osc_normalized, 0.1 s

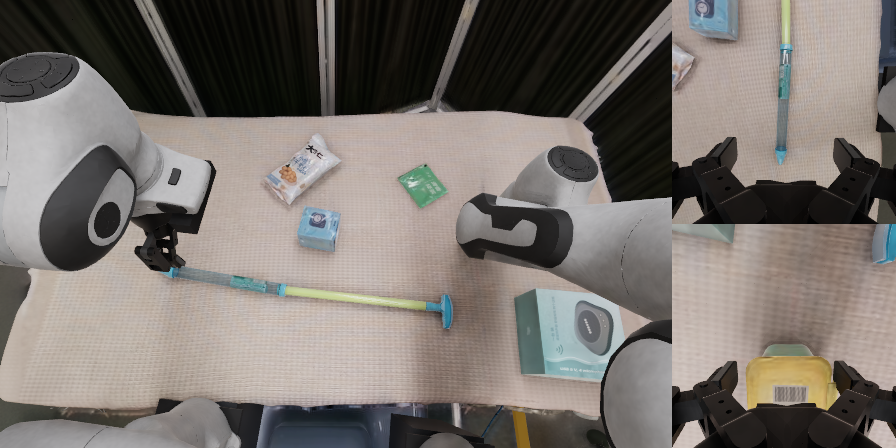R 463 -309 66, 0 0 -100, -24 97 0, 85. L 321 247 290, -4 -2 -100, -100 0 4, 85. Camera 146 -15 848, 37 5 -93, 13 -99 0

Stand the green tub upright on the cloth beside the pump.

[0.000, 0.000, 0.000, 0.000, 0.000, 0.000, -1.00, 0.000, 0.000, 0.000, 0.000, 0.000, 0.000, -1.00]
